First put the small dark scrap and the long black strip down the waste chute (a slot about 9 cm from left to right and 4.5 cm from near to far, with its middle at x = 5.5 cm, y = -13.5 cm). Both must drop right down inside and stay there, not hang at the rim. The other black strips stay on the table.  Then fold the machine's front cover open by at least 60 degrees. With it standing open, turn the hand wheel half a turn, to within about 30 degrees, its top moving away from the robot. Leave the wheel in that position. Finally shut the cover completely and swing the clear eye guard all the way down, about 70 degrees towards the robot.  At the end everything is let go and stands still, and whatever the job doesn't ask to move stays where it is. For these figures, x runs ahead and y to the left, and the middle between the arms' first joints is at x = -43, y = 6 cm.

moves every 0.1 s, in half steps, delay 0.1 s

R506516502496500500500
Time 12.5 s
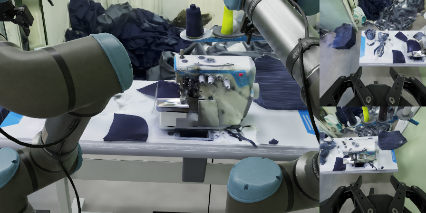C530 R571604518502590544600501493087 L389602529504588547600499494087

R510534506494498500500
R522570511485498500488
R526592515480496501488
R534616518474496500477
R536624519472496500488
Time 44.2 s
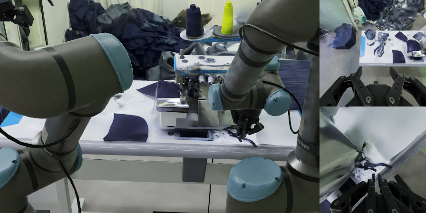C530 R566693534492597523556524421015 L389602529504588547600499494087

R487500532487610532500
R484504539487610532500
R483504543488610530500
R483504543486608529500
R481504542489606528500
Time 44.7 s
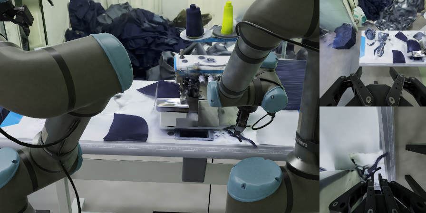C530 R563694543488597522461516409017 L389602529504588547600499494087

R484504534490592526500
R485502531492578520500
R491500522494554515500
R493500517496538511500
R497500507498518506500
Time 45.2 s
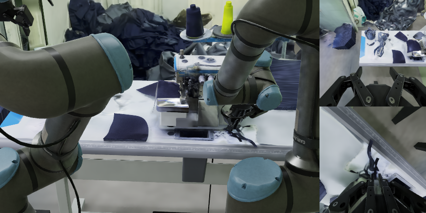C530 R560694548486596523418502443017 L389602529504588547600499494087

R498498506499508502500
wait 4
R499500502
R499502504
R499504504
R499506504
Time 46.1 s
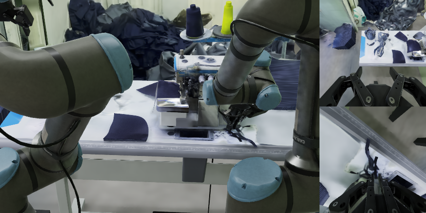C530 R560695549486596524415500448017 L389602529504588547600499494087

R499506504
R497506503
R497506503
R499504502
R499506502
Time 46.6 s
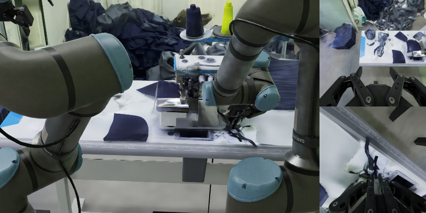C530 R559696550486596524415500448017 L389602529504588547600499494087

R499504502
R499506502
R499506504
R499506504
R499506504
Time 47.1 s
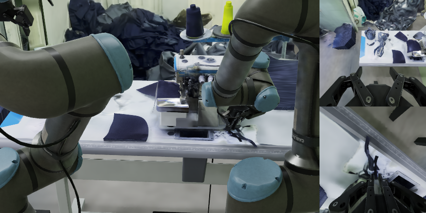C530 R559697550486596524415500448017 L389602529504588547600499494087

R499506502
R499506502
R499506502
R499506502
R499506502
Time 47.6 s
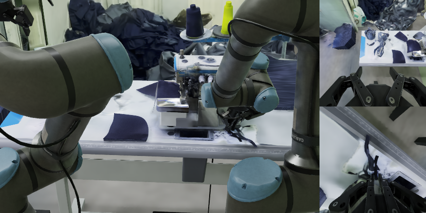C530 R559698551486596524415500448017 L389602529504588547600499494087

R497506501
R497506501
R499506502
R500506500
R500506500
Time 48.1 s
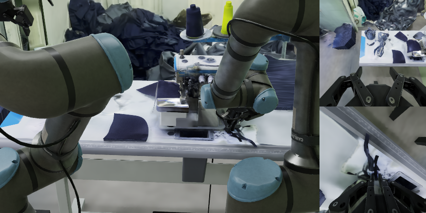C530 R559699551486596524415500448017 L389602529504588547600499494087

R500506500
R501508498
R501508498
R501506498
hold
